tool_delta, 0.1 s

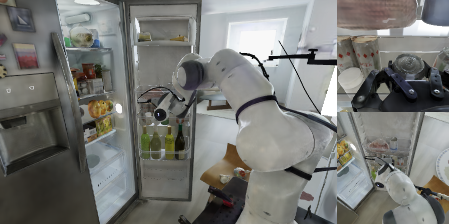R -27 389 1180, 4 25 97, 100 -1 -4, 67. Camera 1384, 0 32 95, 100 0 0

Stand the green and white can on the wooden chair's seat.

R529497489500531501460
